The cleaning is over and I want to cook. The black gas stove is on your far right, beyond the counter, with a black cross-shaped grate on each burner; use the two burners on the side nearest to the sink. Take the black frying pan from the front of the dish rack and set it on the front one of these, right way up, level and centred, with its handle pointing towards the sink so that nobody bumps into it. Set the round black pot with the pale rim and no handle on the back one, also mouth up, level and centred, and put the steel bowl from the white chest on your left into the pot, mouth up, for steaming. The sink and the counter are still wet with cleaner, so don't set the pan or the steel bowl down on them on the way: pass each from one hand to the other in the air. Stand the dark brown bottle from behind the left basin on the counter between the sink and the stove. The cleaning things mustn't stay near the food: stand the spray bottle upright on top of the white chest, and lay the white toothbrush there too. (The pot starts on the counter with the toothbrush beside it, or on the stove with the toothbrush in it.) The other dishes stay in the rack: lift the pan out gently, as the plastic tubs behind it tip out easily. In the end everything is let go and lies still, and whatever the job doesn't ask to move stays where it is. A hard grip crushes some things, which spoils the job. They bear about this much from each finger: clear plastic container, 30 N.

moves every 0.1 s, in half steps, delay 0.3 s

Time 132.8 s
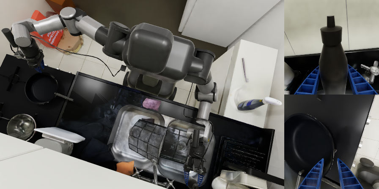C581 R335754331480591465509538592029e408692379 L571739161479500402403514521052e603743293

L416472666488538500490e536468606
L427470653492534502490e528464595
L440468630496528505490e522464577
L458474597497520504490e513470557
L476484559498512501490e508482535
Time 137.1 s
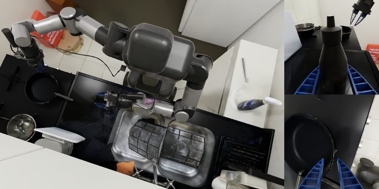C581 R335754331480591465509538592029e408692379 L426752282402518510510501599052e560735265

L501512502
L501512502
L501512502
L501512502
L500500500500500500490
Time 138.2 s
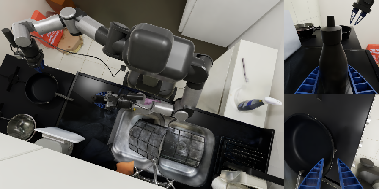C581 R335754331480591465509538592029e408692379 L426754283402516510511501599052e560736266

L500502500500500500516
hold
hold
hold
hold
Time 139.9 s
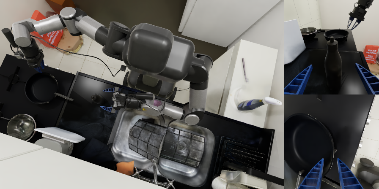C581 R335754331480591465509538592029e408692379 L440742281402516511511501599093e573731260

hold
hold
hold
hold
hold
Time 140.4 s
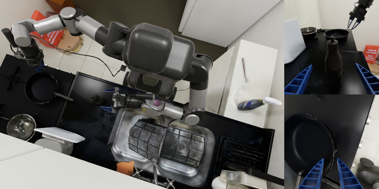C581 R335754331480591465509538592029e408692379 L440742281402516510511501599093e573731260

hold
hold
hold
hold
hold
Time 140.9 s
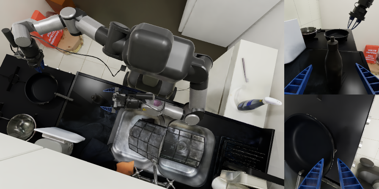C581 R335754331480591465509538592029e408692379 L440742281402516510511501599093e573731259

done
